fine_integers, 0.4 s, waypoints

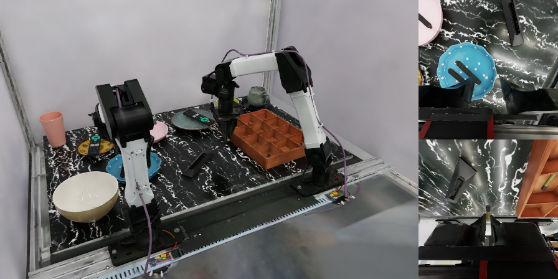R 273 -90 106, -11 11 -99, -15 -98 -9, 9. L 298 226 82, 25 -66 -70, -93 -37 2, 62. Camera -633 421 705, 78 -37 -51, -44 -90 0
27302,-8966,10554,-30290,2203,1775,931,29784,22583,8207,21166,-14227,8691,6155

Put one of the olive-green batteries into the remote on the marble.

27057,3407,11382,-28389,10165,2707,0,29780,22567,8216,21164,-14226,8692,6184
